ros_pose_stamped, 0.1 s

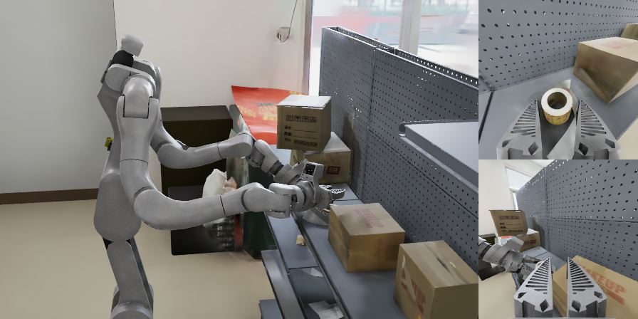R 468 -222 199, 68 69 -26, 71 -70 0, 39. L 515 -44 32, 72 -38 -59, -47 -88 0, 98. Base. Camera -42 -1731 875, 13 93 -34, 99 -13 0
right_pose: {position: {x: 0.4681, y: -0.2224, z: 0.1994}, orientation: {x: -0.732, y: -0.305, z: -0.563, w: 0.234}}
right_gripper: {position: 0.0387}
left_pose: {position: {x: 0.5153, y: -0.0442, z: 0.0317}, orientation: {x: 0.864, y: -0.215, z: 0.441, w: 0.110}}
left_gripper: {position: 0.0978}
base: {forward: 0.0000, left: 0.0000, turn_left: 0.000}

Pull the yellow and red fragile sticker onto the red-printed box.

right_pose: {position: {x: 0.4681, y: -0.2223, z: 0.1993}, orientation: {x: -0.732, y: -0.306, z: -0.562, w: 0.234}}
right_gripper: {position: 0.0400}
left_pose: {position: {x: 0.5155, y: -0.0436, z: 0.0315}, orientation: {x: 0.864, y: -0.215, z: 0.441, w: 0.109}}
left_gripper: {position: 0.0856}
base: {forward: -0.0001, left: 0.0000, turn_left: 0.000}
